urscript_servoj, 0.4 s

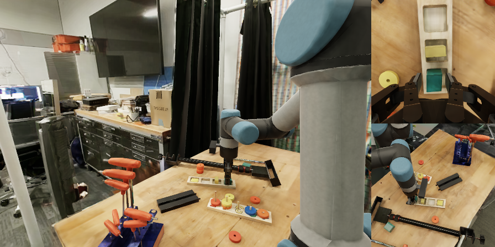R joints -216 -80 121 -131 -90 -68, 457 -168 37, 0 0 -100, 52 -85 0, 40. Camera 84 462 465, 68 -69 -24, -71 -70 -2
servoj([-3.7739, -1.3988, 2.1174, -2.2903, -1.5701, -1.1798])
rq_move(136)

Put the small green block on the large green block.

servoj([-3.7738, -1.3988, 2.1174, -2.2895, -1.5701, -1.1798])
rq_move(255)
